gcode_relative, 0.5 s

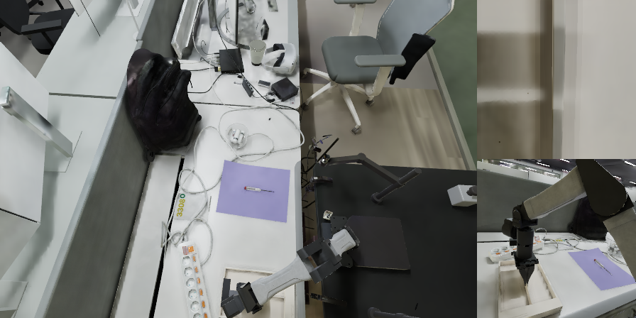R 322 219 25, -3 -2 -100, -3 -100 2, 3. Camera 415 208 1155, 2 -45 -89, -100 -6 0

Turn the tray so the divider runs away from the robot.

G91 G1 X-0.1 Y-0.6 Z-0.9 A-0.1 B0.5 C0.3 S32.8
